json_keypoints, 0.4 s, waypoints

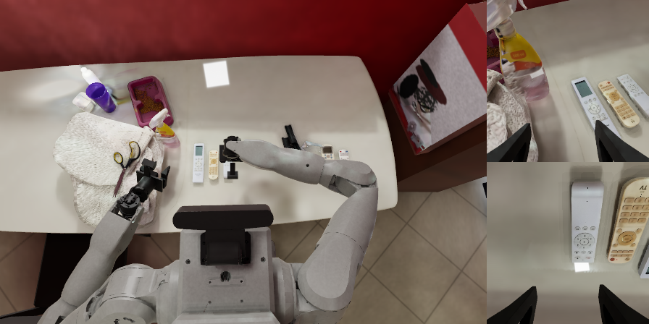R 491 -6 135, 18 0 -98, 1 100 1, 53. L 421 267 230, 81 -32 -50, -37 -93 0, 55. Camera 79 -27 1302, 31 -2 -95, -2 -100 1
{"right": {"points": [469.6, -6.6, 253.5, 491.0, -42.6, 135.3, 491.5, 30.4, 135.7]}, "left": {"points": [323.8, 305.2, 289.7, 406.7, 232.2, 229.9, 434.4, 301.7, 230.1]}}

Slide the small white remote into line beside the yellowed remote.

{"done": true}
